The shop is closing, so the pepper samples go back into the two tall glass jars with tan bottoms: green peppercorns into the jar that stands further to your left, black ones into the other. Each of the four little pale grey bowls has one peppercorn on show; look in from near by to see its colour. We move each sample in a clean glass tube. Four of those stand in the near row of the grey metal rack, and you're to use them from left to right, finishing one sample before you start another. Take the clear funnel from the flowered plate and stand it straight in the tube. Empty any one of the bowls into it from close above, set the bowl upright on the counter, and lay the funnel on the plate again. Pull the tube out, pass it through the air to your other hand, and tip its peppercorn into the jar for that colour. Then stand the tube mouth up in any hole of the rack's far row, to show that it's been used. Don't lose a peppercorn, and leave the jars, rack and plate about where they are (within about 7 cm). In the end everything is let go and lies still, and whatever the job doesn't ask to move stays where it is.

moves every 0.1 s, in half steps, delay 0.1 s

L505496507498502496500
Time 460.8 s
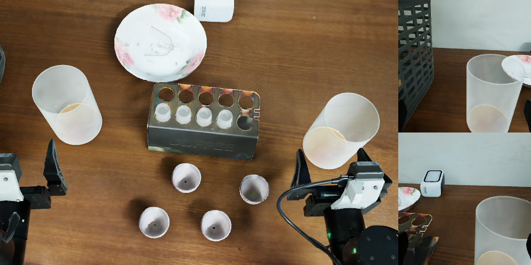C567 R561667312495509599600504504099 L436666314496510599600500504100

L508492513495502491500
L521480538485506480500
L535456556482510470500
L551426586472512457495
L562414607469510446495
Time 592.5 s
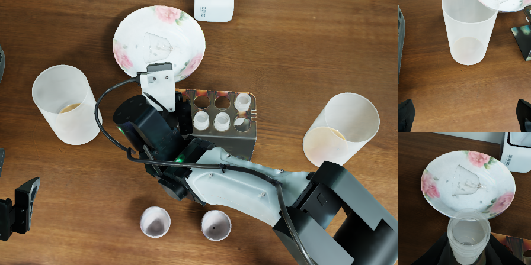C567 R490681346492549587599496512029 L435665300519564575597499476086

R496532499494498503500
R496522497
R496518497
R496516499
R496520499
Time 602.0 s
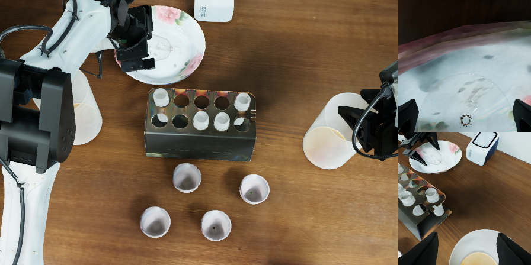C567 R568657329446550568580504560049 L485705383535590525492476597079

L500498500500500500492
L499504496498500500492
L498504496498500500492
L499504496498500500492
L499504496498500500493
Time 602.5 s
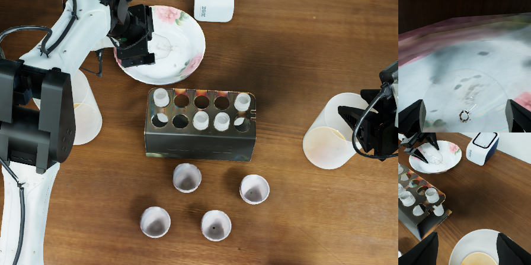C567 R568657329446550568580504560049 L485704384535590526492476597067

L499504496498500500495
L500504498500500500495
L501488504504502499506
L503474508506504499500
L506452501515518504500
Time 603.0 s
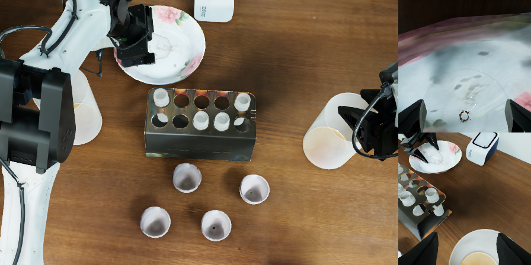C567 R568657329446550568580504560049 L485704384535590526492476597067

L510428497525532507500
L521400475542560515500
L527372456557582521500
L538354437572600525500
L543356424579612530500
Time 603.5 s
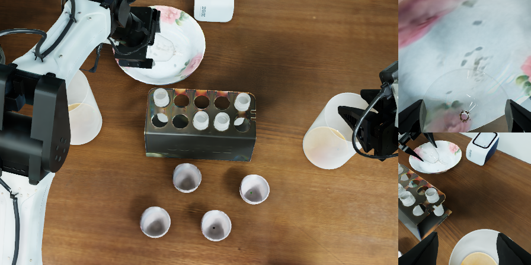C567 R568657329446550568580504560049 L488696379537588529519462590067

L545376408581616536500
L546392401582618540500
L545404397584616544500
L545406399590616543500
L544412402594614544500
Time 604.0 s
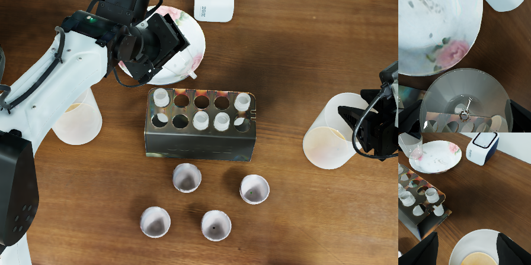C567 R568657329446550568580504560049 L499675360547579540575440530067

L542420404596612544500
L541438408598606544500
L539452410598600544500
L530478421590588541500
L524492432584576538500
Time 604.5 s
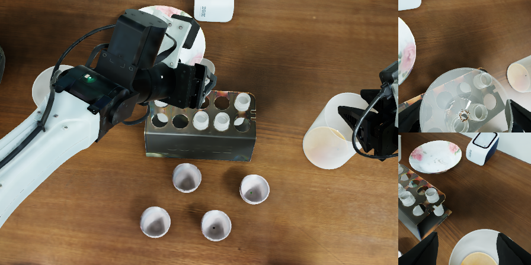C567 R568657329446550568580504560049 L509664342560565546577467446067

L512510454566556528500
L506518465549540520500
L499514478532524512500
L496504484519514506500
L497490490514508502500
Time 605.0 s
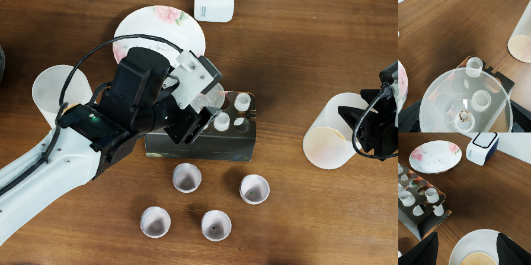C567 R568657329446550568580504560049 L512669335565560547560497420067

L497484492512506500500
L497484492510504499500
L497484492510504499500
L497484492510504499500
L497484492510504499500
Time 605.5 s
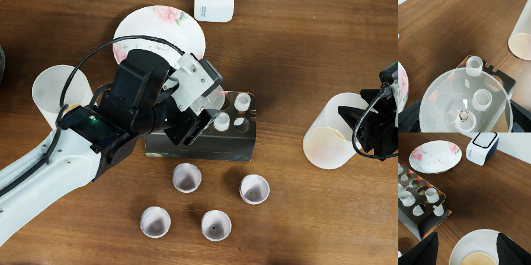C567 R568657329446550568580504560049 L512669335565559547559499419067

L499484494508504499500
L499488496
L499496496
hold
hold
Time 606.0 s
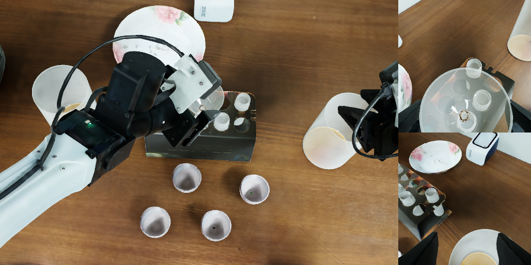C567 R568657329446550568580504560049 L511667334566557548558503418067

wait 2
L500500500498500498500
L500502498494500497500
L498510498490500497500
L496518499487500496500
L496528501486500498500
L498536500484500500500
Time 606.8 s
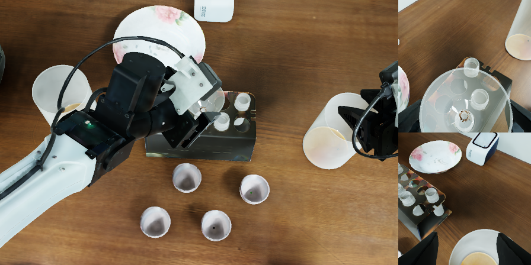C567 R568657329446550568580504560049 L512667334567557547556502417067

L497540504484498502500
L497546506484498502500
L495546509484496502500
L495544511484496502500
L495538511486496502500
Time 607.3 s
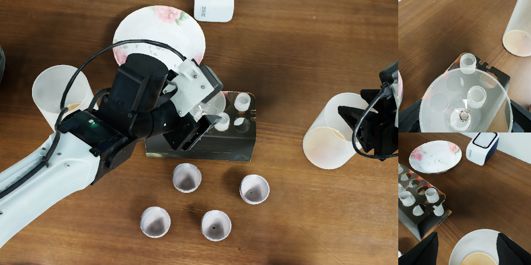C567 R568657329446550568580504560049 L512671333567559544555499417067

L497536510488496502500
L498530512490496499500
L497528510490496499500
L495526509490496499500
L495526507490496501500
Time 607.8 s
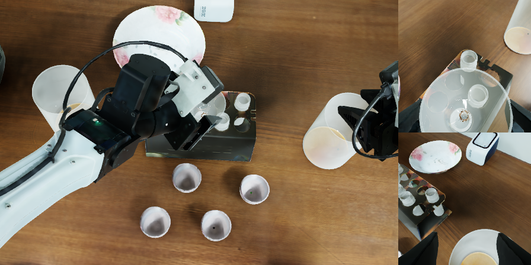C567 R568657329446550568580504560049 L513673334567560544556499417067

L495526507490496501500
L495524507490496501500
L495520507492496499500
L497510504494498499500
hold
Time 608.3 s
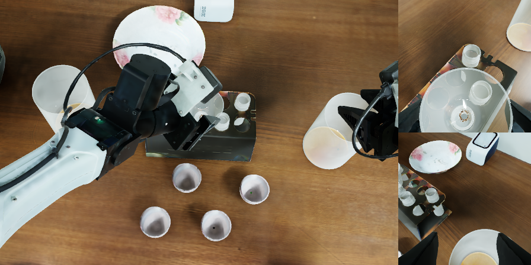C567 R568657329446550568580504560049 L512676335566562543557496418067

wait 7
L500496502
L500496502
L500496502
L500496502
L500496502
L501496504
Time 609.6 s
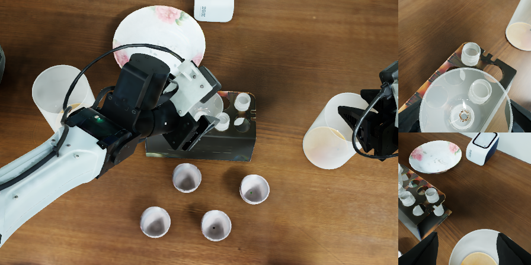C567 R568657329446550568580504560049 L512676334566562542557494418067

L501496504
L500496502
L502496502
L502496502
L502496502502500500524
L502498502502500500524
L500498502502500500512
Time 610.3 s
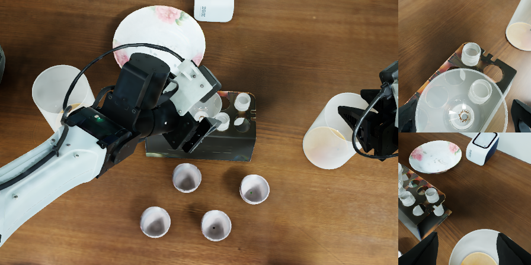C567 R568657329446550568580504560049 L512676334566562542557494418083

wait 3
L498488500
L496478501
L485460490502496502500
L475442479500492502500
L473430449499486504500
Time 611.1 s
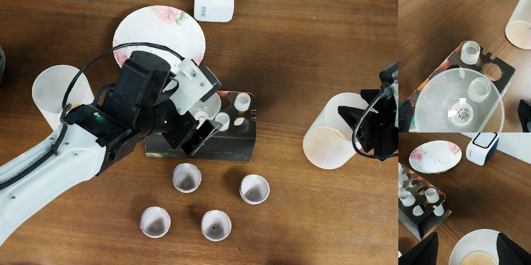C567 R568657329446550568580504560049 L511675333565565540557494418089

L481422428499482506500
L508454402495480511500
L532488387494482515500
L550538391492482517500
L556570402492480517500
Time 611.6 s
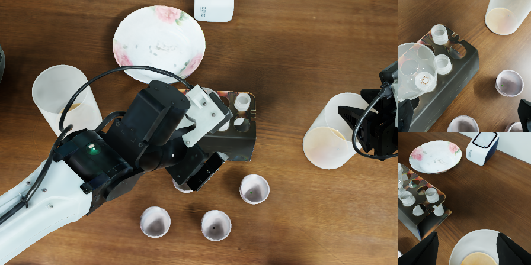C567 R568657329446550568580504560049 L514668314558572539560495420089

L553602427492476517500
L549632443491474521500
L532626468493474521500
L520604481496476517500
L503566494499480510500
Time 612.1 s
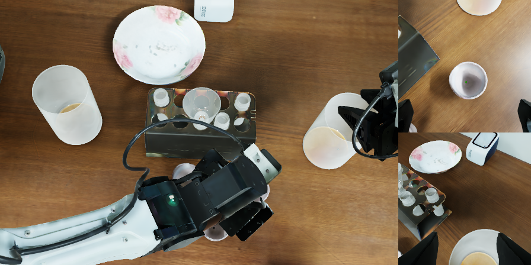C567 R568657329446550568580504560049 L530684300548578540565498424089

L496542497501486508500
L490520497503490506500
L490514497501494504500
L489512495
L491512495
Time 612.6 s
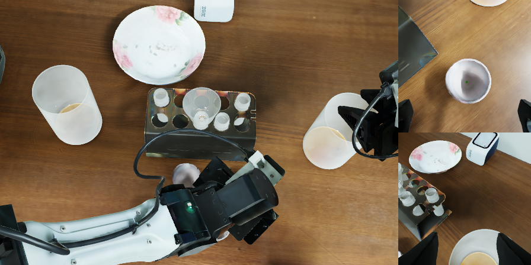C567 R568657329446550568580504560049 L531690300544579542570500428089

L491512495
L491512493
L491512493
L491512495
L489514495
L491512495
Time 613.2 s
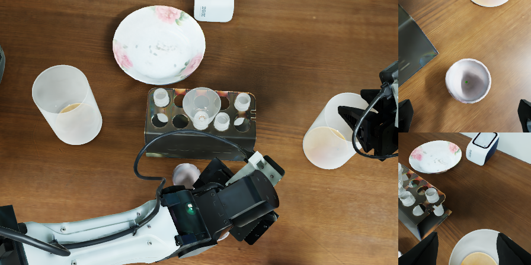C567 R568657329446550568580504560049 L530690300543579543571500429089

L494508497
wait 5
L508502503502500500500
L515502506502500498500
L524520511
L530532516
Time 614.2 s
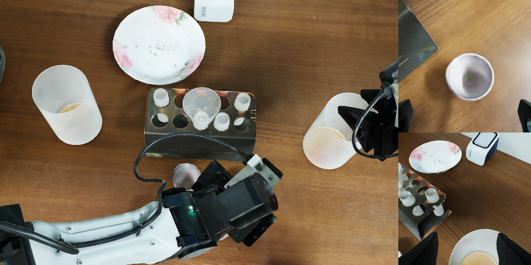C567 R568657329446550568580504560049 L530693300542580543571501429089

L533546522
L534550526
L529542524
L525530523
L521512520502502498500
